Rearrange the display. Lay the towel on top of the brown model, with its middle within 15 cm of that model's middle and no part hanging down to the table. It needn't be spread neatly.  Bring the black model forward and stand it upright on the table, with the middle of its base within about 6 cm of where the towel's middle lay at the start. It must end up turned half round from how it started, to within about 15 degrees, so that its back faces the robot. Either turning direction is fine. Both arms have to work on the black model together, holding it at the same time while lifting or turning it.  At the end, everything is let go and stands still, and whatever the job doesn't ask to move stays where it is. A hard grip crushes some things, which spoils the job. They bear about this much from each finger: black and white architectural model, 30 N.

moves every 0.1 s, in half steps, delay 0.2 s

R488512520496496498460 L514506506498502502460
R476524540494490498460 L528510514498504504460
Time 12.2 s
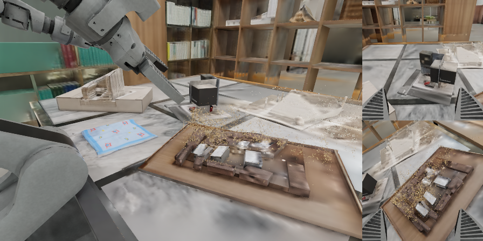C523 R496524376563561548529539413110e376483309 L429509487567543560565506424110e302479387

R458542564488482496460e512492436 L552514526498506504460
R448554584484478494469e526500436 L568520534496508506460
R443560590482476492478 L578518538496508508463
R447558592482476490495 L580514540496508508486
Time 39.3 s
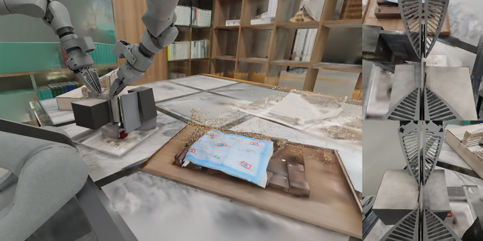C523 R431551448434565537548500588003e482478338 L417550456538591483455503411004e301458455

R474498492498526502500 L484496508500528500500
R472500492498526502500 L482498508500528500500
R472500494500528500500 L484498512500528500500e516450538
R474502496500528500500 L486498512498530500500e524446542
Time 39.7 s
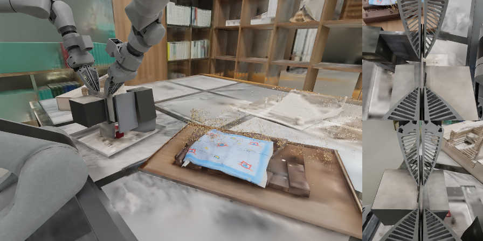C523 R426550448443565549565500576003e480481329 L414549457534591476437503422004e303451461

R470502496498528502500 L484500512500530500500
R472502498498528502500 L486498514500528500500
R472502500500528500500 L488498516500528500500e532468534
R474502502500526500500 L490498518500530500500e538466536
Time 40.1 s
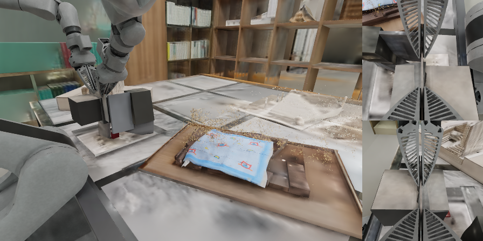C523 R420550448453565560579500561003e474486323 L411549460529591470423503436003e307444467

R472502504500526502500 L488496520500530500500
R474500508500528502500 L492494522500528500500
R474500510500528500500 L494494524500528500500
R476498512500526500500 L496492526500526500500
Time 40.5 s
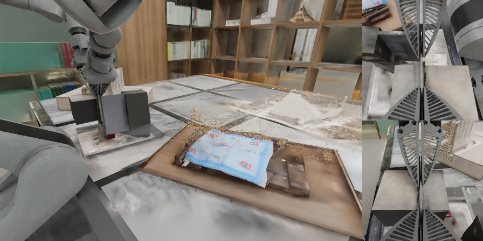C523 R415551448465566567589501545004e464492320 L408550462522591464412502452004e314442472

R478496516502526500500 L500490528502526498500
R482498516502526500500 L502492526502526498500
R482500514500526500500 L502494524502524498500
R486500514500522500500 L506496522502520498500e534496522
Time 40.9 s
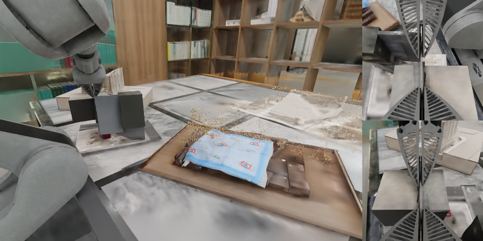C523 R411551450476565572595501531004e452498319 L406550465516591461406502467004e319442476

R488500512502518500500 L504496520502518498500e536484524
R494498516504516500500 L508492522502516498500
R496498516502516500500 L510492522502514498500
R498498514502514500500 L508492518502510498500
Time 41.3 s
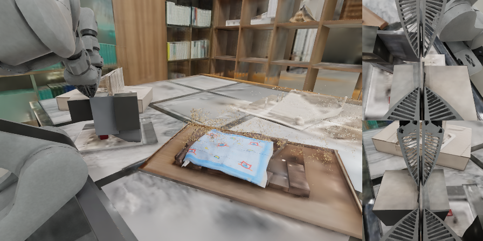C523 R408552452485566574598501519003e440501319 L405551467510591459402502479004e325443479

R498498512502510500500e488502506 L508492516500508496500
R500500508500506500500e502500504 L504496510
R502500506 L504494508500504498500
R502500504500502500527 L502496504500502500527
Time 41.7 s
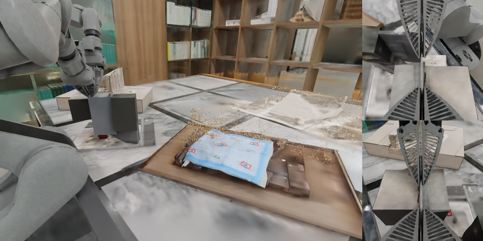C523 R407552454490565575599501512003e435502319 L405551469508591459401503485004e329442482

R502500500500502500527 L502496502500500500527
R502500500500502500517 L502496502500500500517
hold
hold
